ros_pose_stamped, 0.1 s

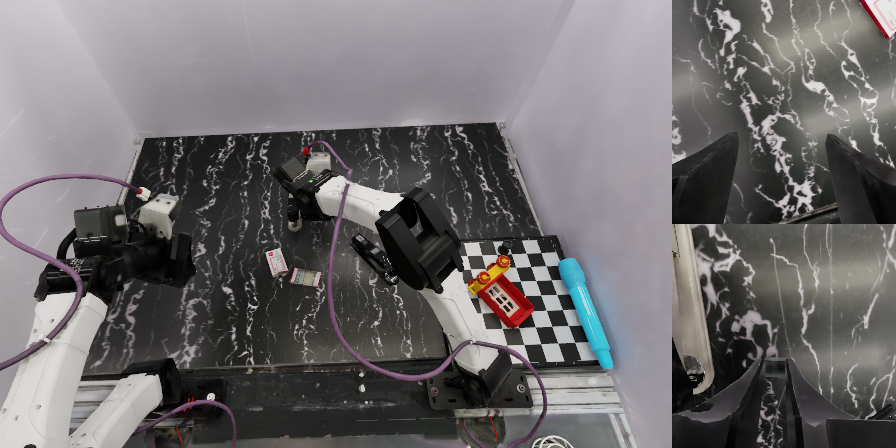R 427 6 41, 62 -7 -78, -7 -100 3, 13. L 226 284 167, 62 -22 -75, -32 -95 1, 62. Camera -129 -37 835, 55 0 -84, -3 -100 -2
right_pose: {position: {x: 0.4267, y: 0.0065, z: 0.0407}, orientation: {x: 0.944, y: -0.029, z: 0.329, w: 0.028}}
right_gripper: {position: 0.0131}
left_pose: {position: {x: 0.2258, y: 0.2839, z: 0.1670}, orientation: {x: 0.924, y: -0.151, z: 0.347, w: 0.061}}
left_gripper: {position: 0.0619}

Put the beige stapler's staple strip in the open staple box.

right_pose: {position: {x: 0.3851, y: 0.0173, z: 0.0583}, orientation: {x: 0.936, y: -0.060, z: 0.345, w: 0.032}}
right_gripper: {position: 0.0078}
left_pose: {position: {x: 0.2259, y: 0.2839, z: 0.1669}, orientation: {x: 0.924, y: -0.151, z: 0.347, w: 0.061}}
left_gripper: {position: 0.0622}
